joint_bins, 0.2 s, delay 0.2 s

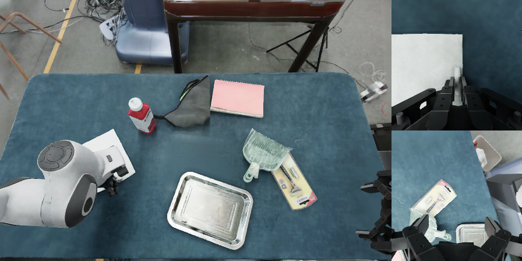R joints -15 -41 -9 -155 -6 114 50, 298 -384 299, -1 0 -100, -91 41 0, 85. L joints 4 14 -4 -153 5 167 10, 412 245 21, 0 0 -100, -86 -52 0, 9. Camera 290 -35 758, 39 -1 -92, -2 -100 0

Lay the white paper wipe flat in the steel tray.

128 128 128 128 128 128 128 255 122 89 124 130 117 87 115 1
